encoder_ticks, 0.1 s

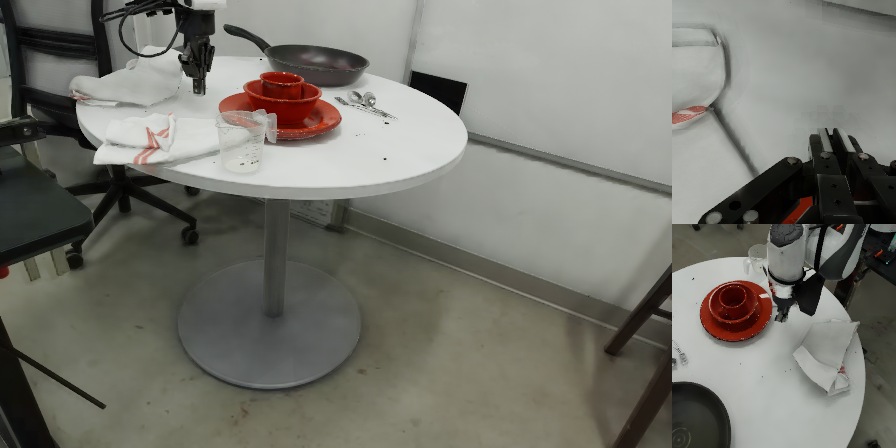R joints 10 39 -5 -116 5 155 62, 589 46 48, 0 0 -100, 87 49 0, 7. Camera 10 -765 342, 69 49 -53, 63 -77 11
2157,2495,1992,730,2100,3816,2759,7

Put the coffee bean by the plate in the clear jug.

2123,2435,1985,669,2102,3819,2714,0
